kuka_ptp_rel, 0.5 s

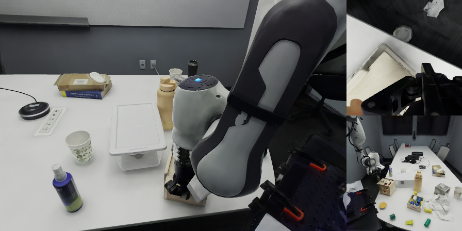R joints 45 30 -7 -143 22 172 26, 362 242 123, -2 -1 -100, 17 99 -1, 1. Camera 180 496 611, 57 -59 -58, -70 -72 4

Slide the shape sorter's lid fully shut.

PTP_REL {A1 -1.99, A2 0.03, A3 -0.40, A4 0.42, A5 -0.13, A6 -0.63, A7 -1.92}
GRIP(0.2)
